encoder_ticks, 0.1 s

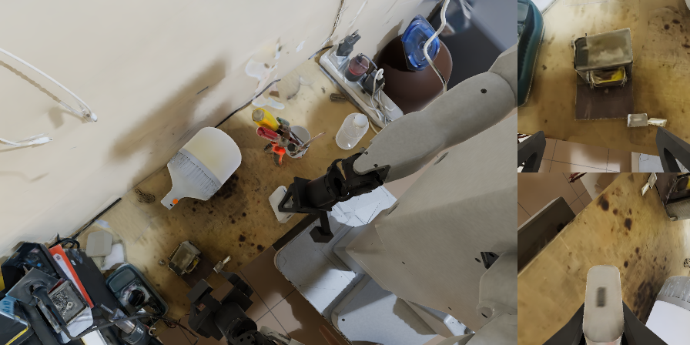R joints -14 -33 76 115 55 -22 40, 268 141 62, 28 62 -73, 56 51 65, 23. L joints -48 0 25 -127 1 37 21, 258 390 76, 67 4 -74, 3 -100 -3, 89. Camera 241 255 970, 14 -14 -98, -70 -71 0
1885,1676,2910,3361,2678,1799,2507,23,1502,2051,2330,604,2060,2472,2290,89

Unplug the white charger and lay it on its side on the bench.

1850,1697,2943,3353,2737,1791,2564,0,1502,2051,2330,604,2060,2472,2290,90
